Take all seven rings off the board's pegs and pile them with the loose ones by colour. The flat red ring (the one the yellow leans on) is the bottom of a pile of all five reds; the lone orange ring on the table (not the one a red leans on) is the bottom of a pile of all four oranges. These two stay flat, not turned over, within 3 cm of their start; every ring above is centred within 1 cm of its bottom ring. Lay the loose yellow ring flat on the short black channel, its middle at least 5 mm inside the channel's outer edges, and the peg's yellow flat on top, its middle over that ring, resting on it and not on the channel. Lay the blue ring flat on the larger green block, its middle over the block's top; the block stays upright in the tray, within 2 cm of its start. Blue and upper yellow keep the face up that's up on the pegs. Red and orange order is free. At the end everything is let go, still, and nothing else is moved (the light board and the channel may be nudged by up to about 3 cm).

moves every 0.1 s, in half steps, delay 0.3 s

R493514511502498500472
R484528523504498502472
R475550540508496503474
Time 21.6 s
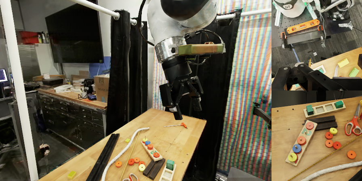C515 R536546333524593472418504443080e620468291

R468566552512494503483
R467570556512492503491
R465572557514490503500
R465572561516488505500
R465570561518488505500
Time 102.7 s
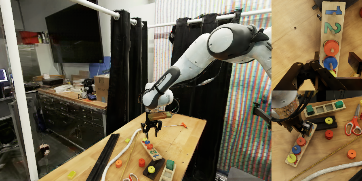C515 R518628433499599489407495465052e581496364

hold
R500496498
R500498496
R502498496
R502498498
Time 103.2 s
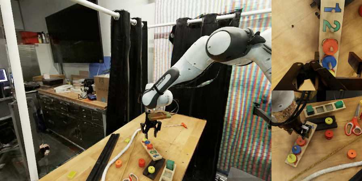C515 R517630433497599487407493464052e581498366

R502498498
R502498498
R502498498
R502498498
R502498498
R502498498
R502498498
R502498498
R502498498
R502498498
R500514498
R498530498
R496544498
R494554502
R491558507
R491548511
R491544513
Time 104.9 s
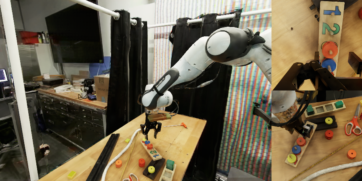C515 R517631432498599486407493464052e581498366

R491536515
R491534515
R491536515
R491532517
R491532517
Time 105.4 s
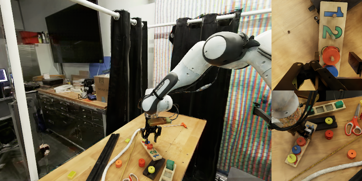C515 R517637430498599485407493464052e580501367

R491534517
R490530519
R492526519
R492520519
R490518521
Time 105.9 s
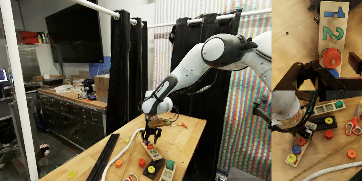C515 R517640430498599485407493464052e579502368

R490516519
R490516519
R493516517
R495514514
R497508508
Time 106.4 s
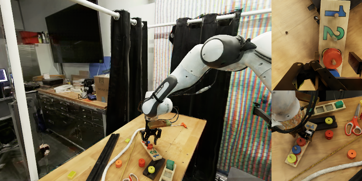C515 R517641431497599486407493464052e579504369

R500504504
hold
R502496500
R502496498
R502496498
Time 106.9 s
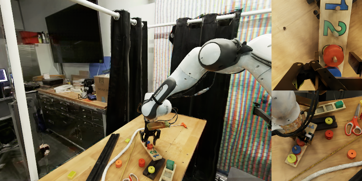C515 R516644432498599487407493464052e578505370

R502496496
R502496496
R502496496
R502496496
R502496496
R502496496
R502496496
R502496496
R502496496
R502498496
R502498496
R502498496
R502500496
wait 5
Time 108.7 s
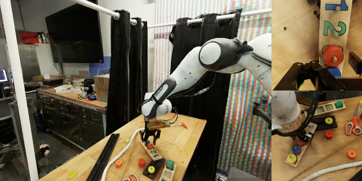C515 R516643432498599487407493464052e578505369

R500500502500502500460
R500500502500502500460
R500500502500500500460
R500500502500500500460
R500500502500500500464
R500500502500500500464
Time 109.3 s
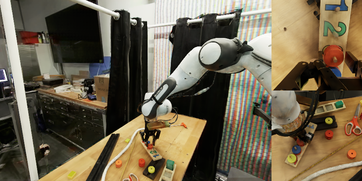C515 R516643432498599487407493465035e578505369

R500500502500500500464
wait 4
R500492500
R502484500
R502478498
R502472496
R504468494
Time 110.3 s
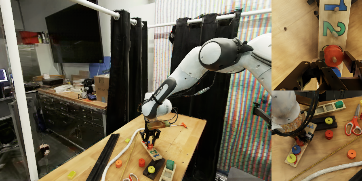C515 R516643432498599488407493465035e578505369

R504466494
R505460492
R505456492
R505468490
R503480488
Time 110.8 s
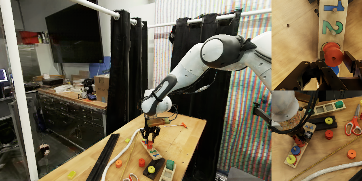C515 R516638434498599489407494464035e579502368

R503492486
R501500486
R501502488
R499500490
R498498494
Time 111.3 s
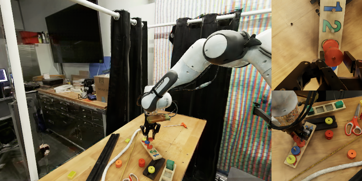C515 R517633434499599489407495464035e579500366

R496496496
R496496498
R498496498
hold
hold
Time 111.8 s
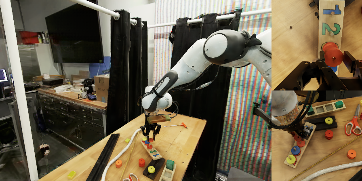C515 R517633433498599488406494465035e580499366

hold
hold
hold
R483490493
R467480483
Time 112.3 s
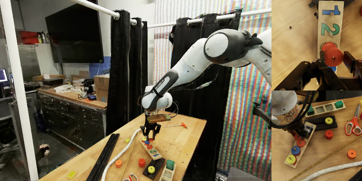C515 R517633433498599487407493465035e580499366

R444480467504500498490
R429482458506500498490
R420486449506502496490
R441494463506504496490
R443498465508504497490
R442502467508504497490
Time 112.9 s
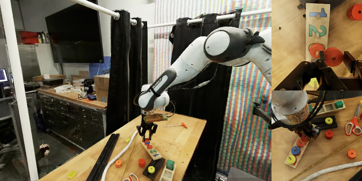C515 R507630427497599488408493463035e577498364

R433504465510504495490
R446504476510504497490
R440504477512502497490
R435504481514502495490
R426506478516502495490
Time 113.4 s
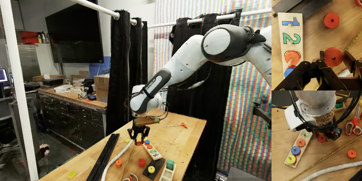C515 R497629417498599488407493463035e572498360

R439506489514502495490
R433510487514502497490
R429514486514504497490
R423518486514504497490
R419540484514502497490
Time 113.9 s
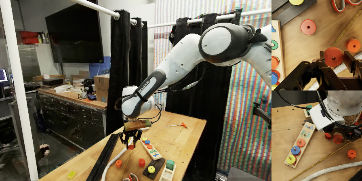C515 R485628408499600491408496462035e567498356

R425558488514502497490
R438564499512502497490
R455570512512504497490
R468568522512504499490
R476562526510502499490
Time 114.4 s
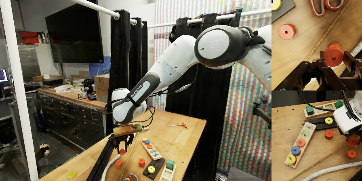C515 R474630400500600494408498462035e561500353

R478554526510502499490
R478546526510502499490
R478542524510502501490
R480540523510502501490
R482538521510502499490
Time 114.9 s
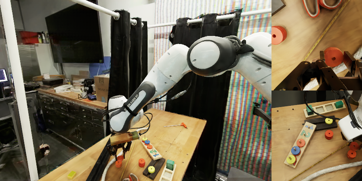C515 R472639399501600495407499462035e556506354

R482538521510502499490
R482536521510502499490
R482532521510502501490
R482528523510502501490
R484524523510502499490
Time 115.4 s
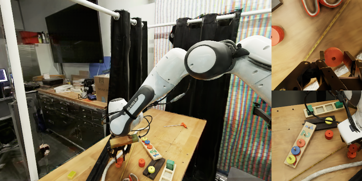C515 R471642399501600495407499462035e555509355

R484520521510502499490
R484520521510502499490
R484520519510502499490
R487518515508500499490
R489514509
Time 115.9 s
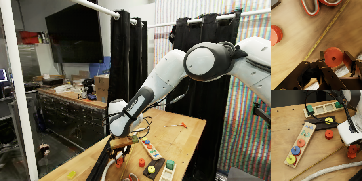C515 R471643400501600495407499463035e555510355

R493508508
R498502506
R502498504
R504498500
R504498498
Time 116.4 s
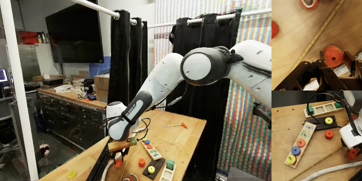C515 R469646402501600500407501463035e552512354

R504498496
R504498496
R504498496
R504498496
R504498496
R504498496
R504498496
R504498496
R504498496
R504498496
R504498496
R502498496
R502498496500500500517
R502498498500500500517
R502498498500500500517
R500498500500500502512
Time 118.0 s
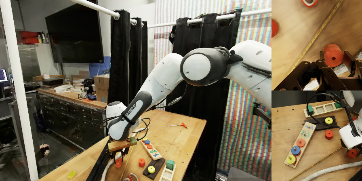C515 R469646402501600500407501463035e552513355

R498494502
R496494502
R496496502
R496498500
hold
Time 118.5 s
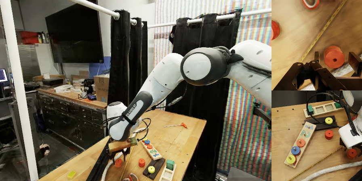C515 R470646402502600500407501463052e553512355

hold
hold
hold
R500484500
R500464500
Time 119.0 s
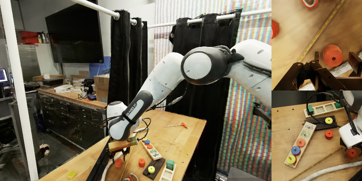C515 R469645402501600500407500463052e553511354

R515436511
R534412521496500500500
R562424531494500498500
R581444539490502497500
R586468535490502497500
R586488533488502499500
R582496533488502501500
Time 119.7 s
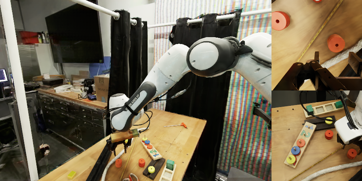C515 R473635407499600501407500463052e558506355

R574498530488500501500
R572496534490500503500
R571494536490502503500
R567494535490502503500
R567494537490502503500
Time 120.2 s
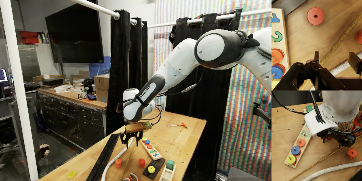C515 R489633417500600496407499463052e566501358

R567494537490502503500
R562494533490500503500
R543492519490500501500
R535492515492500501500
R527492510492500501500
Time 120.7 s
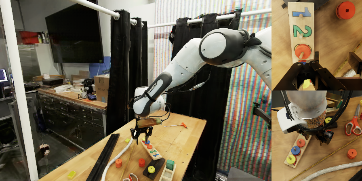C515 R505633427498600493407496464052e573499362

R523492508492502501500
R523492508492502501500
R519492508494502502500
R514494503494500502500
R510494503494500502500
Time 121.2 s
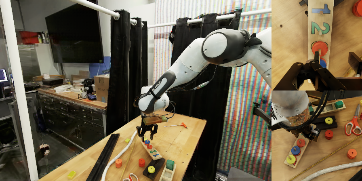C515 R512633431498600491407495464052e577499364

R510494501494502502500
R510494503494502502500
R512494503494502502500
R508494501494500502500
R504492498494500502500
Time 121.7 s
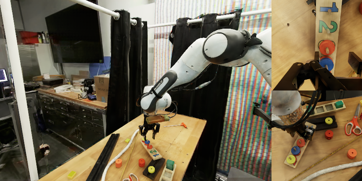C515 R515633433498600491407495464052e578499365

R498492494494502502500
R496492494494502500500
R495492492494502500500
R494494494
R494494498
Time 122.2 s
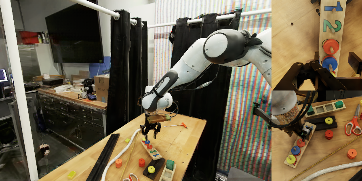C515 R517633434498599490407494464052e579499365

R494496502
R496498504
R496500504
R498502504
R500504504
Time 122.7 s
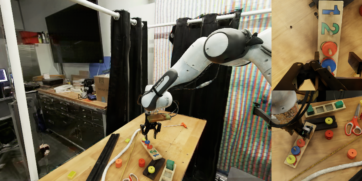C515 R517631433497599488407493465052e579498365

R502506504
R504506504
R502506504
R500504502
R498504502
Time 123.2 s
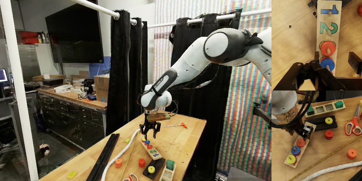C515 R516631433498599488407493465052e579499365

R498504502
R498504502
R498504502
hold
hold
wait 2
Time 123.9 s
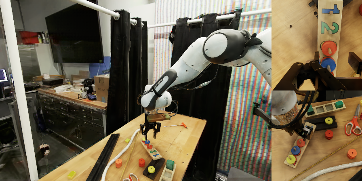C515 R516632433498599488407494465052e579499365

hold
R500514500
R500530502
R498544502
R496552504
R496550504
R496536506
R496526506
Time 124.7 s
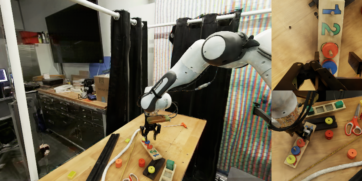C515 R517636433498599487406494465052e578501366

R495520508
R496518506
R498520506
R498516506
R498518504
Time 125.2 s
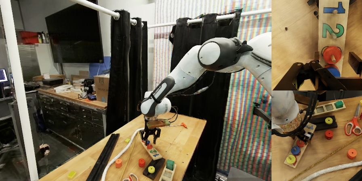C515 R516642432498599486406493465052e577505368

R498518504
R498514504
R498510506
R500504506
R500502506
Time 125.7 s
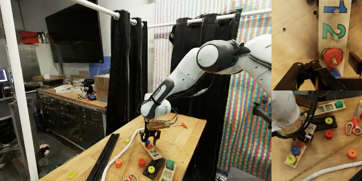C515 R516645432498599486406493465052e576506369

R500500506
R500502506
R500502504
hold
hold
